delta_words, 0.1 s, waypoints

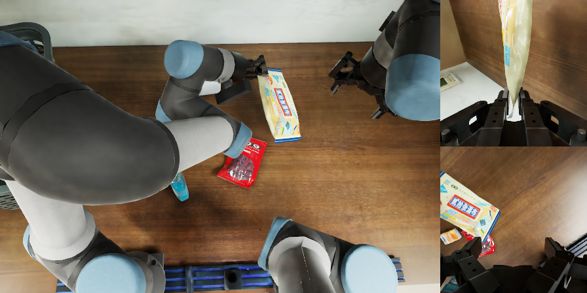R 291 554 325, 0 100 1, 79 0 -61, 85. L 125 706 499, 67 65 35, -70 72 -1, 11. Camera 894, 2 93 37, 100 -2 0

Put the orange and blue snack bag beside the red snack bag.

R right 0 L right 63 down 79 near 50 tipnear 9 cw 11 tipright 6 close 11
